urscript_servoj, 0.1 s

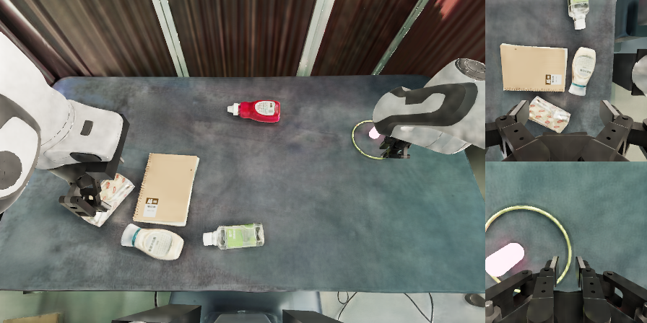R joints -12 25 -5 -122 5 148 25, 551 -418 56, 1 0 -100, -100 0 -1, 22. L joints 0 -40 0 -154 -1 112 45, 326 248 296, -2 -1 -100, -100 0 2, 85. Camera 168 -5 749, 43 2 -90, 4 -100 0
servoj([-0.2089, 0.4418, -0.0829, -2.1301, 0.0812, 2.5749, 0.4276]) # right
rq_move(190) # right
servoj([0.0073, -0.6983, -0.0002, -2.6836, -0.0115, 1.9585, 0.7900]) # left
rq_move(0) # left

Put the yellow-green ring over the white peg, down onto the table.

servoj([-0.1922, 0.2816, -0.1066, -2.1572, 0.0462, 2.4394, 0.4487]) # right
